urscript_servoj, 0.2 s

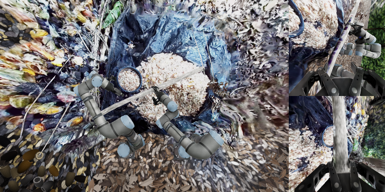R joints -48 -86 -122 -5 85 -82, 548 3 460, 68 50 -53, 48 23 84, 46. L joints -58 -108 -59 -150 67 70, 466 285 525, -37 -70 -61, -30 -53 79, 83. Camera 13 5 1970, 30 5 -95, 2 -100 -5
servoj([-0.8362, -1.4988, -2.1233, -0.0808, 1.4847, -1.4270]) # right
rq_move(122) # right
servoj([-1.0173, -1.8928, -1.0355, -2.6254, 1.1652, 1.2302]) # left
rq_move(15) # left

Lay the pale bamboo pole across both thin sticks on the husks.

servoj([-0.7365, -1.6022, -2.1153, 0.1430, 1.6281, -1.5597]) # right
rq_move(238) # right
servoj([-1.0852, -1.9517, -0.9713, -2.6763, 1.1052, 1.3730]) # left
